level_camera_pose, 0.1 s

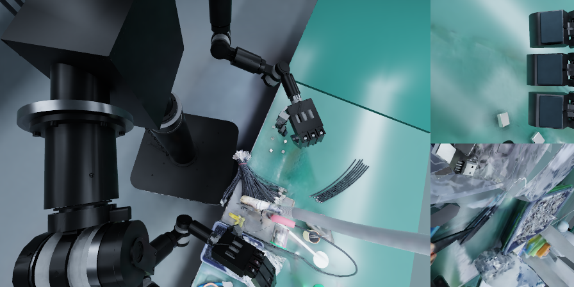R 121 862 -206, 3 75 -66, -31 63 71, 109, tips -111 -45 142, -155 -166 132, -130 -188 132, -104 -207 124. L 335 851 317, 2 99 12, 83 5 -55, 23, tips -112 70 128, -96 96 124, -73 116 124, -50 133 116. Base. Camera 920, 0 95 32, 100 0 0
R530716198503575434469563571109t500500500i500500500m500500500r500500500 L584713329502599512583505445023t500500500i500500500m500500500r500500500 B500500500

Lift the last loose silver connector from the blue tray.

R531716199506576435467563570109t501500500 L584713329503599512583505445022
